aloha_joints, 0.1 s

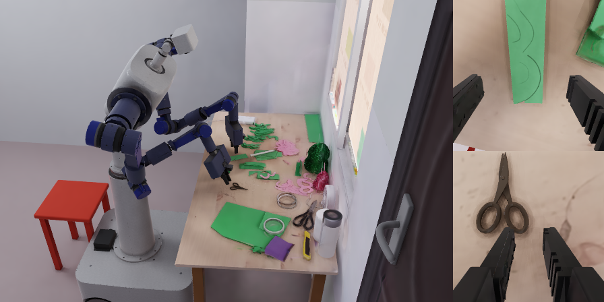R joints -68 119 47 -101 -51 90 43, 347 -14 52, 43 -12 -89, -27 -96 0, 18. L joints 38 122 -73 -98 29 121 -34, 355 234 65, 3 1 -100, 39 -92 0, 55. Camera 504 -1559 1275, -9 82 -56, 99 10 0
[0.662, 2.126, -1.279, -1.714, 0.505, 2.119, -0.595, 0.67, -1.187, 2.081, 0.823, -1.758, -0.889, 1.572, 0.759, 0.22]

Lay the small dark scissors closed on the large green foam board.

[0.647, 2.119, -1.283, -1.690, 0.471, 2.134, -0.628, 0.67, -1.143, 2.067, 0.790, -1.709, -0.881, 1.592, 0.846, 0.22]
